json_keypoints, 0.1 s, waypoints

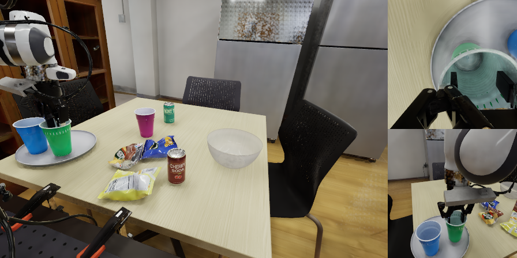R 422 305 115, -2 1 -100, 12 99 1, 53. Camera -8 -325 420, 86 26 -43, 31 -95 4
{"arm": {"points": [424.3, 303.2, 235.1, 417.6, 268.7, 114.8, 426.4, 340.9, 115.6]}}

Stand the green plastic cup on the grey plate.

{"arm": {"points": [424.3, 305.0, 226.2, 419.0, 268.1, 106.5, 427.9, 340.6, 106.0]}}
